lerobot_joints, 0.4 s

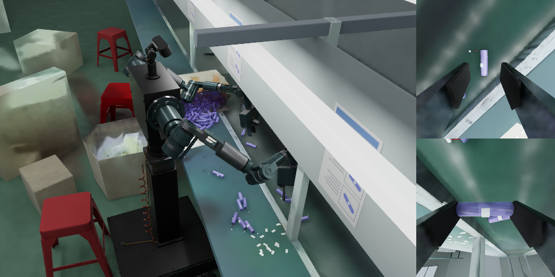R joints -40 63 46 -64 30 110 -48, 520 -464 31, -17 -37 -91, 90 -43 1, 66. L joints -136 -99 147 -64 -33 87 0, 576 65 75, 11 -16 -98, -82 -57 0, 39. Camera -340 -1516 1269, 31 77 -56, 93 -37 0
{"right_j1.pos": -39.7, "right_j2.pos": 63.2, "right_j3.pos": 46.3, "right_j4.pos": -63.7, "right_j5.pos": 29.9, "right_j6.pos": 110.3, "right_j7.pos": -47.6, "right_grip.pos": 83, "left_j1.pos": -136.4, "left_j2.pos": -99.4, "left_j3.pos": 146.6, "left_j4.pos": -64.1, "left_j5.pos": -33.3, "left_j6.pos": 86.9, "left_j7.pos": 0.0, "left_grip.pos": 49}

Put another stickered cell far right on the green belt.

{"right_j1.pos": -39.7, "right_j2.pos": 66.9, "right_j3.pos": 46.2, "right_j4.pos": -54.3, "right_j5.pos": 27.3, "right_j6.pos": 104.0, "right_j7.pos": -49.7, "right_grip.pos": 100, "left_j1.pos": -136.4, "left_j2.pos": -99.4, "left_j3.pos": 146.6, "left_j4.pos": -64.1, "left_j5.pos": -33.3, "left_j6.pos": 86.9, "left_j7.pos": 0.0, "left_grip.pos": 50}
